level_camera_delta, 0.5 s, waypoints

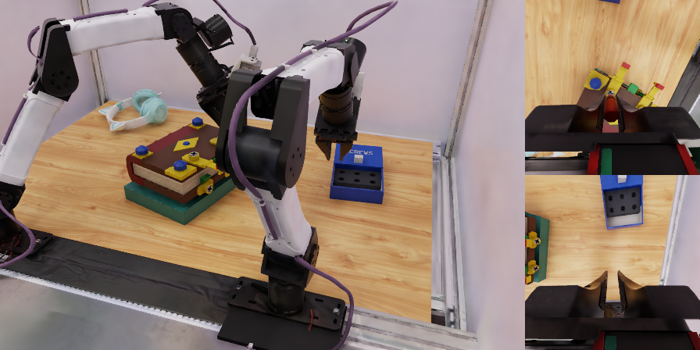R 146 438 811, 18 82 55, 95 -1 -31, 20. L -87 439 970, 54 84 -7, -9 -2 -100, 21. Camera 623, 0 52 86, 100 0 0

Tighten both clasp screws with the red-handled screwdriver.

R500500500500500500501 L497477503499491501479
